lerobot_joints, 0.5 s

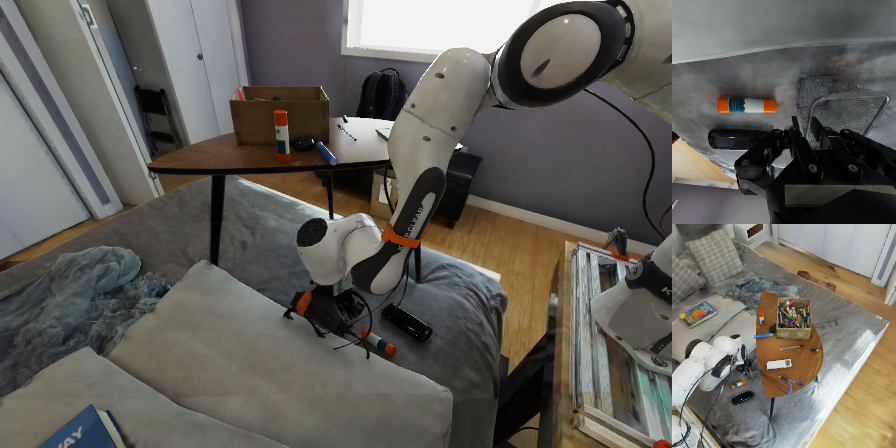R joints 5 65 15 -96 -45 140 145, 527 152 -401, -11 -28 -95, 99 -2 -11, 21. Camera 292 564 241, 46 -67 -58, -81 -58 3
{"j1.pos": 5.1, "j2.pos": 65.0, "j3.pos": 14.9, "j4.pos": -96.3, "j5.pos": -44.7, "j6.pos": 140.1, "j7.pos": 144.5, "grip.pos": 25}

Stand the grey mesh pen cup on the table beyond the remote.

{"j1.pos": 4.9, "j2.pos": 64.9, "j3.pos": 14.8, "j4.pos": -96.7, "j5.pos": -45.9, "j6.pos": 141.7, "j7.pos": 144.5, "grip.pos": 0}
